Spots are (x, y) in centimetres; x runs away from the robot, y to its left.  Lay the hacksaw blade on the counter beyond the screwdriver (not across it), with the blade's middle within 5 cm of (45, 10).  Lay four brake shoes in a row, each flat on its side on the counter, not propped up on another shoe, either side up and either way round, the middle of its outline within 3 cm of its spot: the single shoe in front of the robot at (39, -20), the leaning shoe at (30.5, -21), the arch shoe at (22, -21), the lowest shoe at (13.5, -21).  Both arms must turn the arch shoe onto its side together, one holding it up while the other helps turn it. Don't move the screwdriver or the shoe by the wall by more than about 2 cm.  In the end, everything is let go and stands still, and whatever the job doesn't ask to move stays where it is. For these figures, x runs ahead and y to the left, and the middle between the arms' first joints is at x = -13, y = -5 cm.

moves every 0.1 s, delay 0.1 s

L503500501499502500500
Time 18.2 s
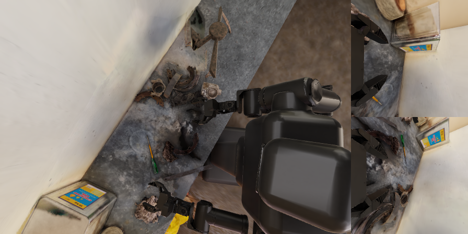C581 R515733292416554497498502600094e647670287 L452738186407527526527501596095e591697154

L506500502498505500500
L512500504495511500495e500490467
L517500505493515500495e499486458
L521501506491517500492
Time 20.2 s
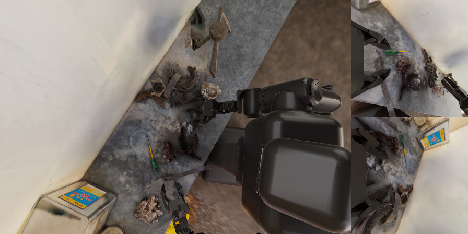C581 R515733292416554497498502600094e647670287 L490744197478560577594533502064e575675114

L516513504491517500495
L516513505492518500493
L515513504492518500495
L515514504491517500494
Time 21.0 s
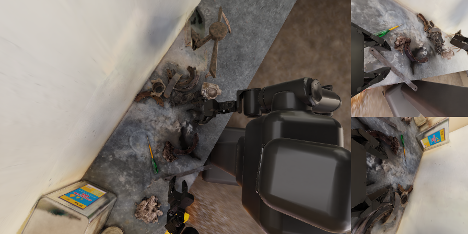C581 R515733292416554497498502600094e647670287 L505755200514578561581526447054e560678117

L513511505492517500500
L512509505492518500500
L511509504492518500500
L510508504492517500500
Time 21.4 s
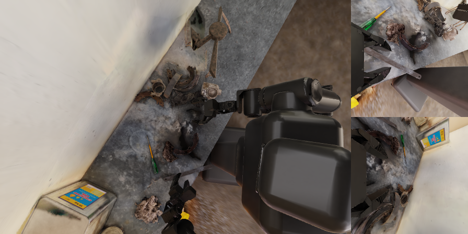C581 R515733292416554497498502600094e647670287 L510760201528585545564518426054e554681122

L509508504493516500500
L505504503496510500500
L504504502496510500500
L505505500494512500500
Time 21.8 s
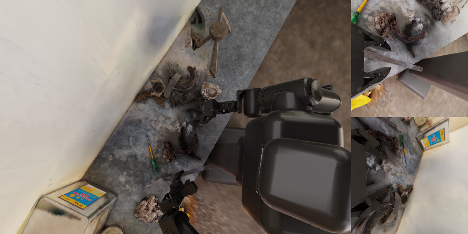C581 R515733292416554497498502600094e647670287 L513762201535588532550511414054e548683128

L505504503495511500500
L504504502494512500500
L505505502493514500500
L504503503496510500500
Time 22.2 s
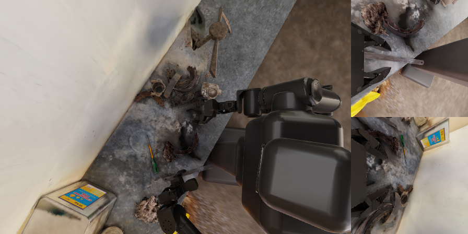C581 R515733292416554497498502600094e647670287 L515764202540590517533503406054e544684132

L502502501498506500500
L502502499497505500500
L502501501498504500500e492497502
Le494496499
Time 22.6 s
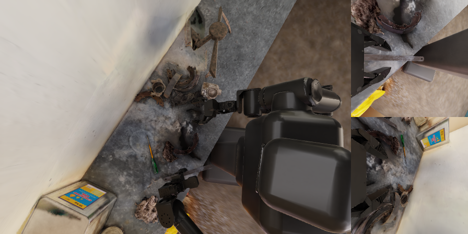C581 R515733292416554497498502600094e647670287 L516764203541591511526500403054e541685135

hold
hold
hold
L501502500
L502504501
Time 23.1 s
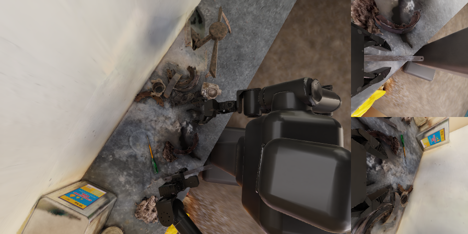C581 R515733292416554497498502600094e647670287 L516764202541591511526500403054e540684135

L504509503500499499500
L506512504
L508513504
L507512503
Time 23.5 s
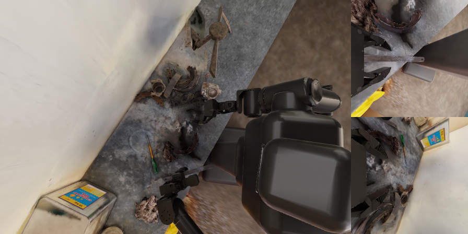C581 R515733292416554497498502600094e647670287 L517768203541591511527500404054e540685136

L507511503e498500501
L506509502e498499500
L503507499
L501506499
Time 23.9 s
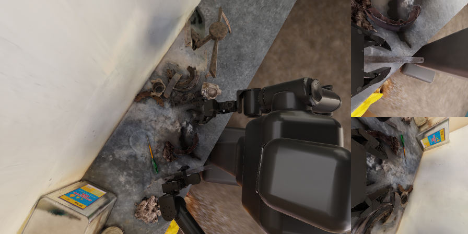C581 R515733292416554497498502600094e647670287 L519772204541590511527500404054e540685137

L502504500
L502502501
L501501501
hold
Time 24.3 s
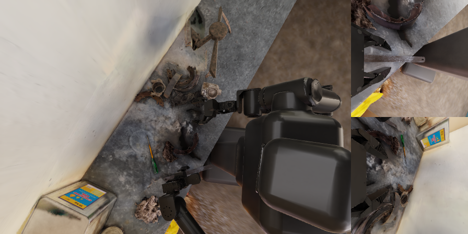C581 R515733292416554497498502600094e647670287 L519773204541590511527500404054e540686137

L501500501500500500460
L501500501500500500460
L501500501500500500460
L500500500500500500473
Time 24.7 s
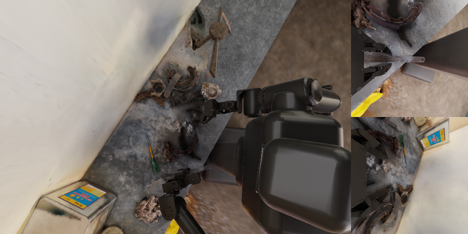C581 R515733292416554497498502600094e647670287 L520773204541590511527499404015e540686137

L500500501501500500485
hold
hold
hold
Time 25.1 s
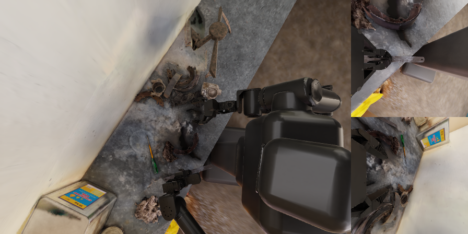C581 R515733292416554497498502600094e647670287 L520773204541590512526500404000e540686138

hold
L500500503
L500499506
L501496512
L502494515
L502485513
L502476509
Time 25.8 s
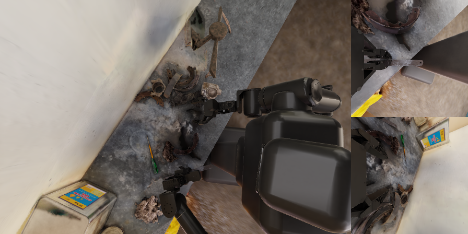C581 R515733292416554497498502600094e647670287 L521770209541590511527500404000e540686138

L500466505
L498460501
L498466500
L499475500e492487487
